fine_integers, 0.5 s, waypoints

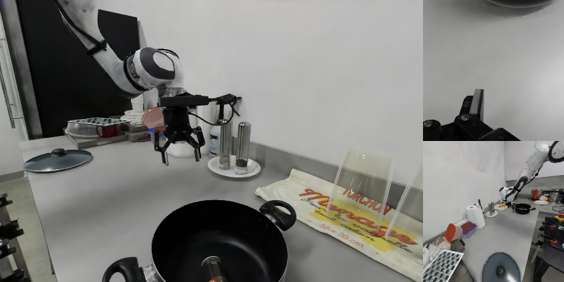R 587 -150 146, -18 -46 -87, -93 37 -1, 88. Camera 255 -595 391, 67 68 -30, 71 -70 3
58665,-14990,14588,15031,-22271,4091,8777

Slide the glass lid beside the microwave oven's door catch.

58130,13623,11814,19066,-22079,3063,8820
